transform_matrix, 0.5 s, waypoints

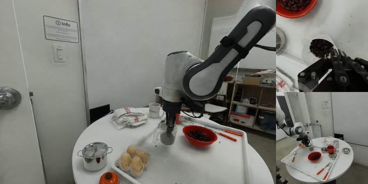R 652 119 109, 6 -9 -99, -48 87 -11, 4. Camera 422 612 424, 62 -74 -24, -76 -64 3
matrix: -0.876 -0.479 0.060 0.652 -0.482 0.872 -0.088 0.119 -0.011 -0.106 -0.994 0.109; gripper: 0.004

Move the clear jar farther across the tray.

matrix: -0.865 -0.500 0.040 0.672 -0.502 0.862 -0.074 0.112 0.002 -0.084 -0.996 0.092; gripper: 0.000
